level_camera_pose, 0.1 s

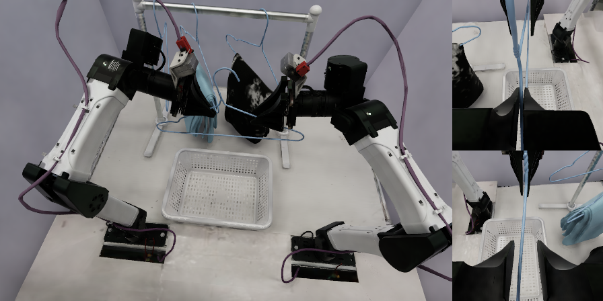R 83 439 395, -97 18 14, 15 1 99, 28. L -29 445 411, 96 24 -15, -15 -2 -99, 4. Camera 846, 2 83 55, 100 -2 0
R521610349403518514515501599028 L493611353596524485485498401004

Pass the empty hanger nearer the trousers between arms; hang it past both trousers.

R521611348403518514515501599012 L493611353596524485485498401000
